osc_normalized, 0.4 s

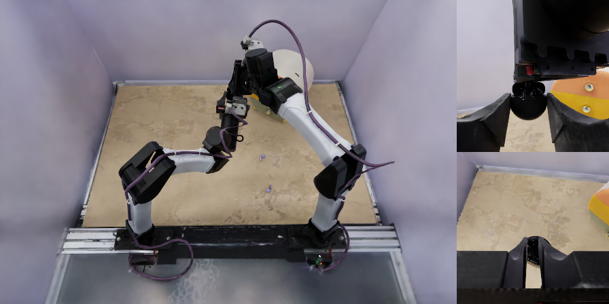R 444 -12 329, 79 41 -45, 30 -91 -30, 15. L 417 -11 301, 93 -13 35, -10 -99 -10, 49. Camera -166 9 950, 49 0 -87, 0 -100 0

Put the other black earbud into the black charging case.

[0.001, 0.002, -0.004, 0.000, 0.005, 0.007, 1.00, -0.002, -0.001, -0.002, -0.003, -0.001, -0.009, 0.86]
